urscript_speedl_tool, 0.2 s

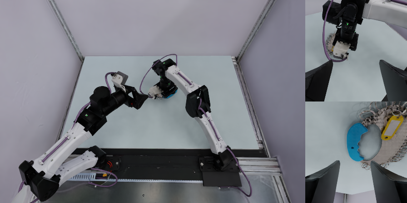R 91 882 606, 5 100 2, -63 2 78, 56. L -75 638 430, 68 14 72, 73 -25 -64, 85. Camera 939, -2 86 51, 100 2 0

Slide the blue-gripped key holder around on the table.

speedl(in_tool([0.006, -0.026, 0.086, 0.07, 0.14, -0.01]), a=5) # right
rq_move(122) # right
speedl(in_tool([0.000, 0.000, 0.000, 0.00, 0.00, 0.00]), a=5) # left
rq_move(0) # left
